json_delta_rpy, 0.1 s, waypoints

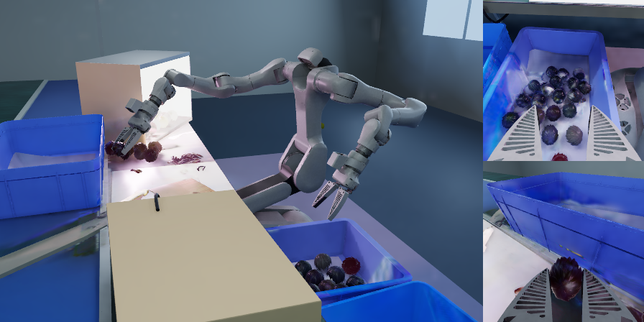R 841 -36 83, 66 38 -64, 50 -87 0, 59. L 197 518 -48, 57 0 -82, 1 -100 0, 95. Camera 954 1751 657, -32 -88 -34, -94 34 0

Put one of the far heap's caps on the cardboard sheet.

{"right": {"position": {"x": -11.7, "y": 25.0, "z": -0.5}, "rotation": {"roll": 0.0, "pitch": 0.2, "yaw": -0.2}, "grip": 0.44}, "left": {"position": {"x": 22.2, "y": 2.6, "z": 10.0}, "rotation": {"roll": 0.0, "pitch": -0.1, "yaw": 0.0}, "grip": 0.80}}
